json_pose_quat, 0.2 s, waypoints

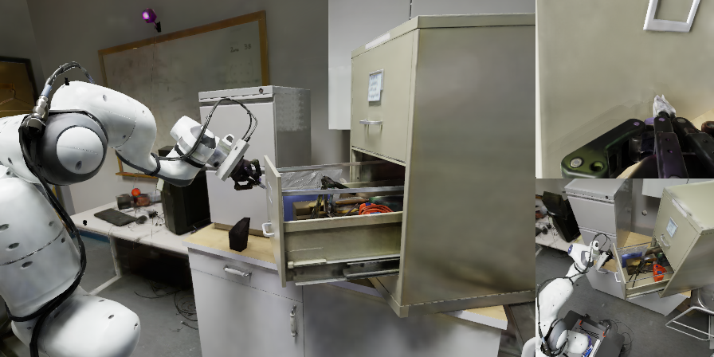R 613 -7 334, 58 -47 -66, -54 38 -75, 0. Camera -169 -558 590, 81 54 -23, 55 -83 -5
{"arm": {"position": [0.613, -0.007, 0.334], "rotation": [0.170, -0.408, 0.814, -0.376], "gripper": 0.000}}

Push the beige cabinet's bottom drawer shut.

{"arm": {"position": [0.671, -0.081, 0.336], "rotation": [0.167, -0.402, 0.816, -0.380]}}
